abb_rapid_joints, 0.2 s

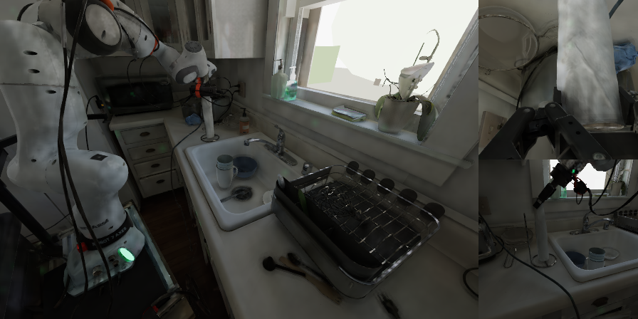R joints 40 13 -13 -106 41 155 -53, 657 378 267, 44 52 -73, -77 63 -2, 56. Camera 64 -526 501, 58 61 -54, 72 -69 0
MoveAbsJ [40.4,12.8,-12.7,-106.3,41.2,154.6,-53.4], vmax, fine, tool0;
g_MoveTo 56.0;

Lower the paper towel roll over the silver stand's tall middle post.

MoveAbsJ [40.1,12.8,-12.6,-106.4,41.6,153.8,-54.0], vmax, fine, tool0;
g_MoveTo 81.4;
